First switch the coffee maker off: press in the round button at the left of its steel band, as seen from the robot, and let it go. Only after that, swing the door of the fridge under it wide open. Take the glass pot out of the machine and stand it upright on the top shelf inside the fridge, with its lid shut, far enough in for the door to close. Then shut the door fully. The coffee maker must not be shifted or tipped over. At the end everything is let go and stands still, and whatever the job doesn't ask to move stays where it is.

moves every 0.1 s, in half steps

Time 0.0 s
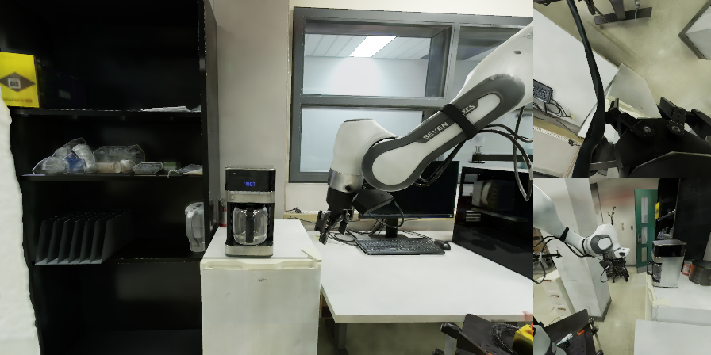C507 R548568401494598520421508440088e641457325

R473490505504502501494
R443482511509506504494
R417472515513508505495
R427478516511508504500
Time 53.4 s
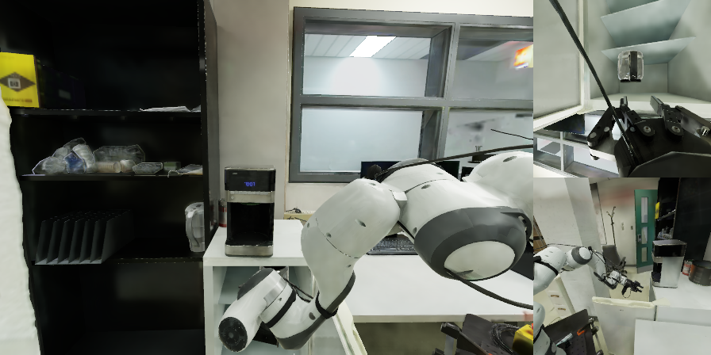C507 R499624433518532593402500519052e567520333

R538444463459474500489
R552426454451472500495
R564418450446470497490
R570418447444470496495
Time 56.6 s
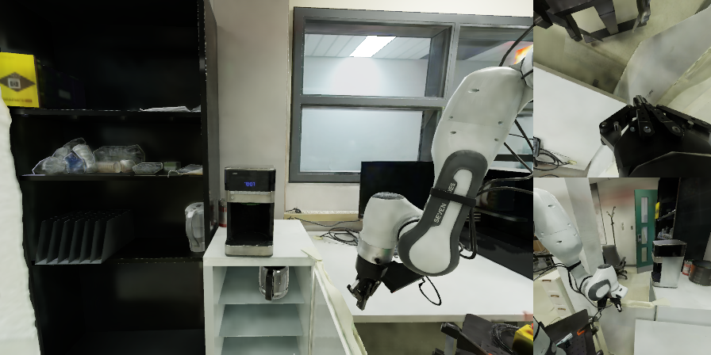C507 R570616393493599511412499452000e625461344

R393526533506512501500
R404512537505512503500
R402506539507518504500
R391502541509520504500
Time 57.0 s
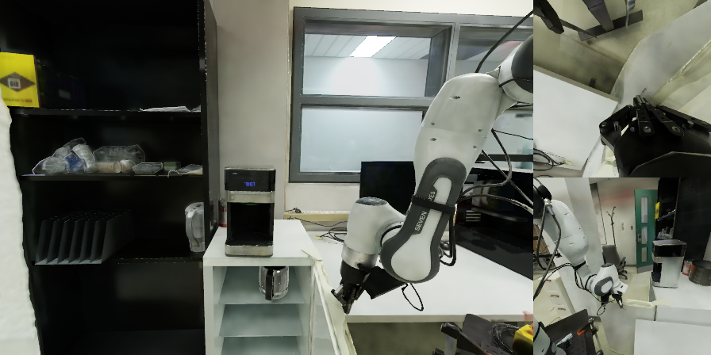C507 R557619393493599513411499454000e615465345

R383500543509522504500
R379500552509522504500
R379500561511522504500
R384500566511524504500
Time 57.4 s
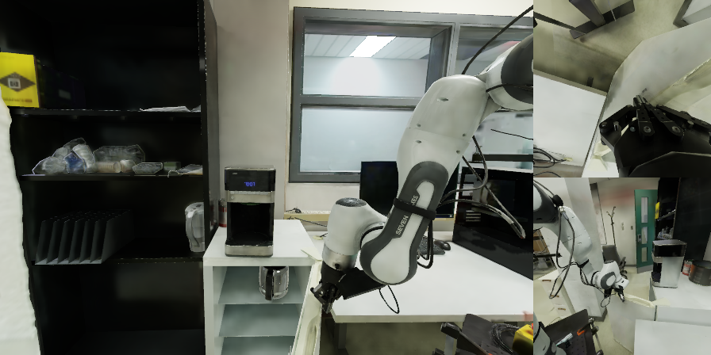C507 R543619395492598516408499461000e607468344

R388502575512524502500
R389502581512524502500
R394502586512524502500
R397502595512524502500
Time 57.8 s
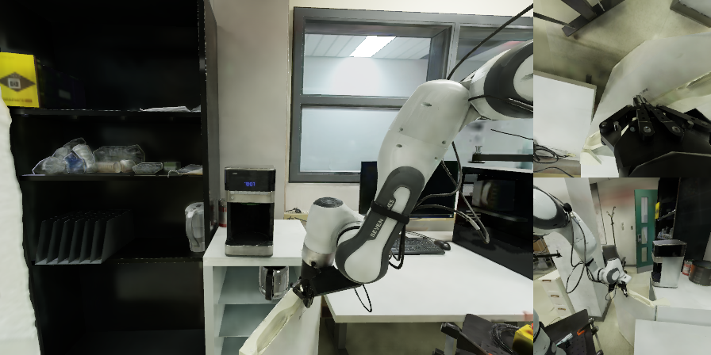C507 R530619400493598520405499469000e600473344

R399502602512524502500
R403502604512522502500
R407502612512522502500
R412502617512524502500
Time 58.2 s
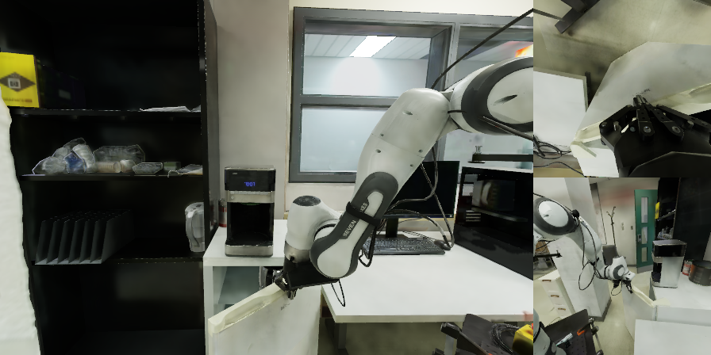C507 R519618409494597524403500477000e593479345

R418504618512522502500
R423504625512522502500
R431504627512522502500
R445504609510518502500
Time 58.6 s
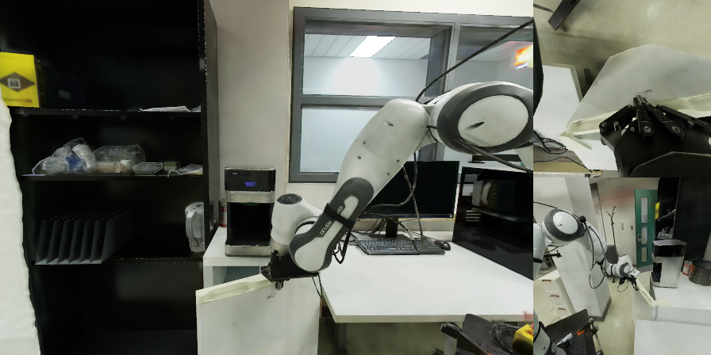C507 R510618420496596528401500484000e587485347

R452504602510518502500
R461506592508516502500
R465506581507514504500
R468506573505512503500
